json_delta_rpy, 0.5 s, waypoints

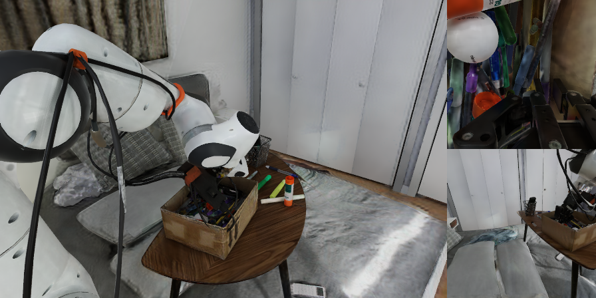R 451 156 74, -3 58 -82, -9 81 58, 18. Camera -52 -349 590, 71 53 -45, 58 -81 -5

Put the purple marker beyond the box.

{"arm": {"position": {"x": 7.1, "y": 6.1, "z": -9.4}, "rotation": {"roll": -0.1, "pitch": -0.6, "yaw": -0.6}}}
